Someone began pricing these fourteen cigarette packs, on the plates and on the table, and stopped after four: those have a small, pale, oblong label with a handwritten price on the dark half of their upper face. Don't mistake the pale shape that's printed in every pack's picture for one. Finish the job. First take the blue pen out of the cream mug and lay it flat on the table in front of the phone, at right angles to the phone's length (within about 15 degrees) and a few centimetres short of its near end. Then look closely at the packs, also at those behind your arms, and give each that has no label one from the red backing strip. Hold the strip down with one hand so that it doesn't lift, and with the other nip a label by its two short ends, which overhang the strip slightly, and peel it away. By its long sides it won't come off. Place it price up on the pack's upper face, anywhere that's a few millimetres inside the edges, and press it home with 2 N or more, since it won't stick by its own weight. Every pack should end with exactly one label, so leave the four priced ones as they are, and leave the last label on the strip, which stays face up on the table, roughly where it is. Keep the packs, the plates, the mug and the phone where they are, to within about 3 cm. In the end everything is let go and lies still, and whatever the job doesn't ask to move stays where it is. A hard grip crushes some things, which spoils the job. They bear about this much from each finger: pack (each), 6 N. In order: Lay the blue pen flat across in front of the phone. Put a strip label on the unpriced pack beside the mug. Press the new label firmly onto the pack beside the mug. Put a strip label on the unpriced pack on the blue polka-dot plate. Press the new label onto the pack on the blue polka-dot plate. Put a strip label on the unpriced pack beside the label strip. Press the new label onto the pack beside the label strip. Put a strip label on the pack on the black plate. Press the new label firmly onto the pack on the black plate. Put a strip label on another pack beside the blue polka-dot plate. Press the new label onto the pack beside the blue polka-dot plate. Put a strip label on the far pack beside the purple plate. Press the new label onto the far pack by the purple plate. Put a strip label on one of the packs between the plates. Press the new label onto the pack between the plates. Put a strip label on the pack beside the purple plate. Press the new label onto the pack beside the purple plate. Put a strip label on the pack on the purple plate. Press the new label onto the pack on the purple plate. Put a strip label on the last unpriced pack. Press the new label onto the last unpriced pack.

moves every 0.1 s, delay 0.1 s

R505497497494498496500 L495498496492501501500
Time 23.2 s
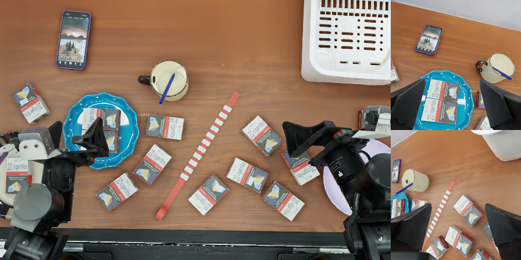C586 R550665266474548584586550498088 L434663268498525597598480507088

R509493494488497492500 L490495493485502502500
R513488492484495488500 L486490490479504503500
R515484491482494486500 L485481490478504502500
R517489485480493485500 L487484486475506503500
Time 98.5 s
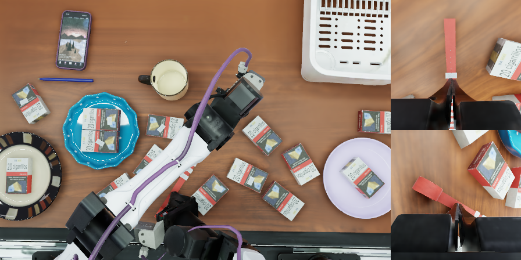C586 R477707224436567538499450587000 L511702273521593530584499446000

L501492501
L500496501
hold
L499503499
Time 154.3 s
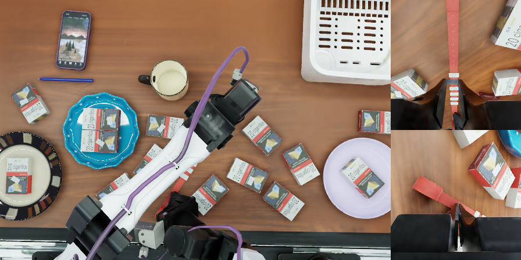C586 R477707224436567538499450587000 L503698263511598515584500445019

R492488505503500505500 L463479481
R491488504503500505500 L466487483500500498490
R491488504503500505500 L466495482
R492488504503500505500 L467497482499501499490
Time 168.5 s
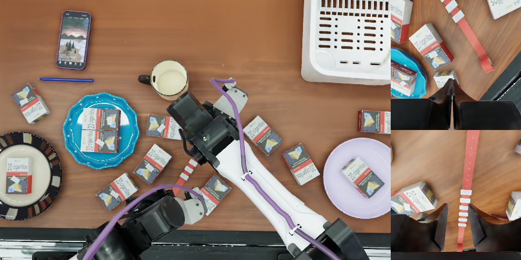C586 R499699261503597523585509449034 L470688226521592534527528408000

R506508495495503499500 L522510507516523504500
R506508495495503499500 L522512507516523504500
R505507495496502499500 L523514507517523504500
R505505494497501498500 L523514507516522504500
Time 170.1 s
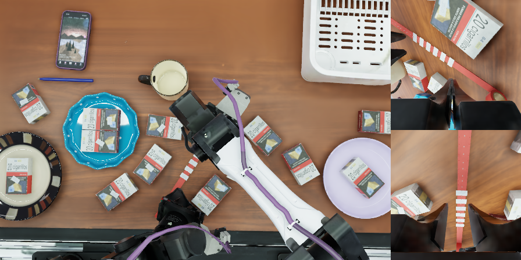C586 R500701259504598518584506446034 L486698227537583543482552416000

L496506502503500501500
L496505502503499501500
L496505502503499501500
L496505502503499501500
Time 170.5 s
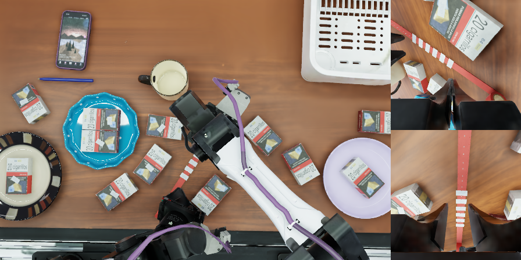C586 R500701259504598518584506446034 L486698227537582543482552417000

L496505502
L498503501
hold
hold
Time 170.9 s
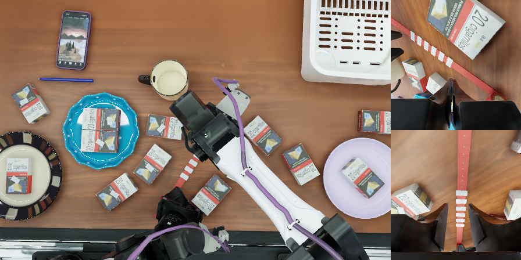C586 R500701259504598518584506446034 L485699228536582545482554418000

hold
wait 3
R501505501500501499500 L498506500499500502500
R502510502500502499500 L498511501
R503515501499502498500 L496516501498500504500
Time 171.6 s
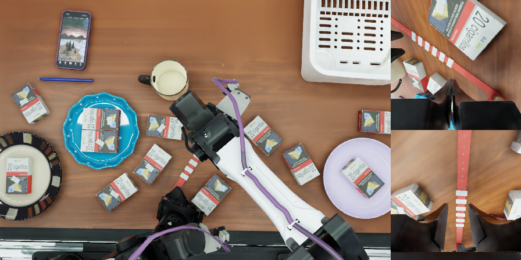C586 R500701259505598518584506446034 L485700228535582545481554418000

R503516501499502498500 L496516500498500504500
R503515500499502498500 L496513501498500504500
R502512500 L498509500
R502510500499502498500 L498507501498500502500
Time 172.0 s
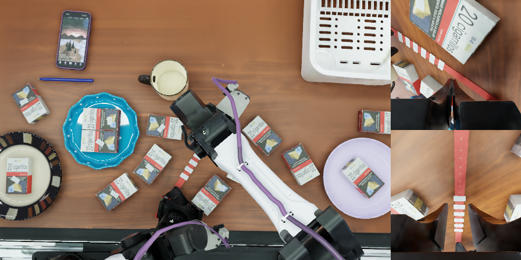C586 R501705259507599515584503446034 L483705227531584544478551417000

R502510500 L498506500
R502509500 L498506501498500502500
R501507500500502498500 L499505500
R501506500 L499504500
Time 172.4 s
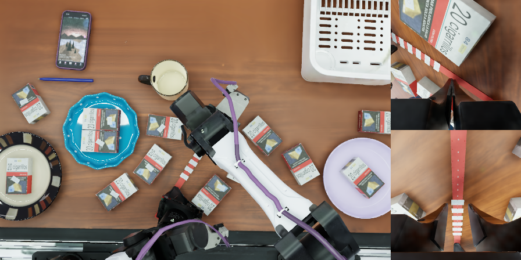C586 R501707258508599514584501446034 L483707227529585543476550417000

R501507500 L499503500
R501505501 L499503500499500501500
R501504501 L499504500
R501503501 L499503500
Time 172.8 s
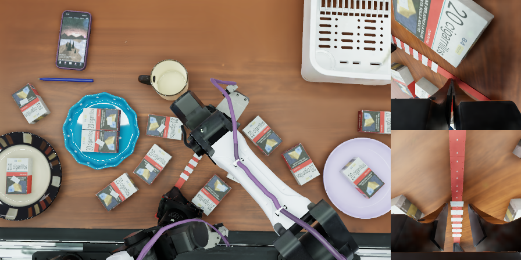C586 R502708258508599513584500446034 L482708227529586543476550417000

R501503501 L498503501
R501504501 L498503501
R501504501 L498503501
R501503501 L498503500
R501502501 L499503500
L499502500
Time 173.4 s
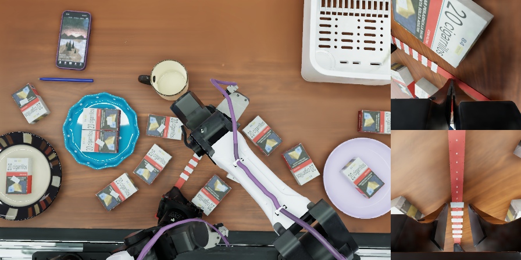C586 R502709258508599513584500445034 L482708227529586543476550417000

L499502500
L499502500
L499502500
L499502500
L499502500
L499502500
L499502500
L499503500
R501501501500500499475 L499502500
R500501501500500499475 L499502500
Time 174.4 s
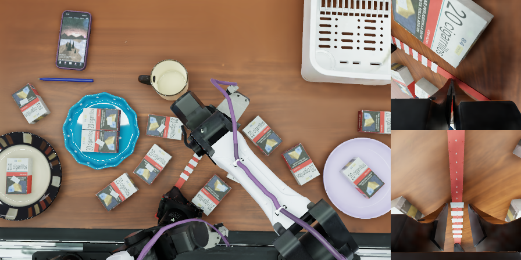C586 R502709258509599513583500445028 L482708227529586543476550417000

R500501501500500500482 L499502500
R500500501500499499491 L499502500
R500498502501500500491 L499502500
R500495503501500500491 L499502500
R500493505502500501490 L499502500
R500490507503499501490 L499502500
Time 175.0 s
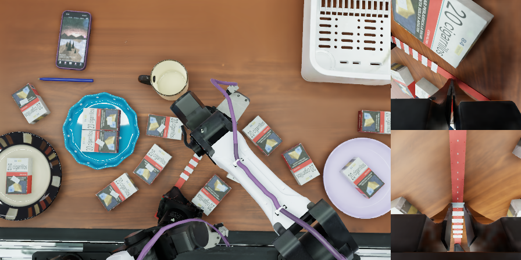C586 R502709258509599514583500445019 L482708227529586543475550417000

R501487508503499502490 L499502500
R501484510504500503490 L499502500
R501479511505500503490 L499502500
R501475513505500504490 L499502500
R501469513505500504490 L499502500
R500463512505499504490 L499502499
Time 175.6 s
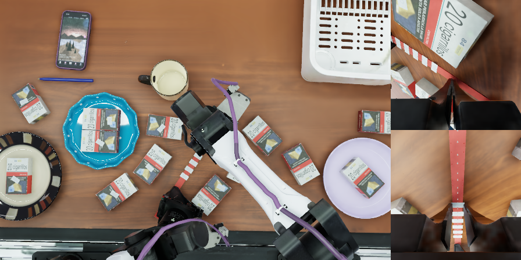C586 R502709259509599514583500444019 L483708227529585543475550417000

R499464512505499504490 L499502499
R499466510505499504490 L499502499
R499470509505499504490 L499502499
R499471508505498504490 L499502499
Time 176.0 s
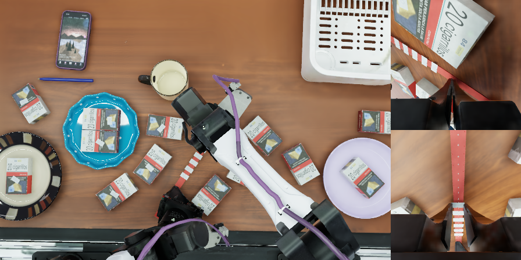C586 R503707260509599514582500443019 L483708227529585543475550417000

R497471507505498504490 L499502499
R497471506505498504490 L499502499
R497473506505498504490 L499502499
R498481504503499503490 L499502499
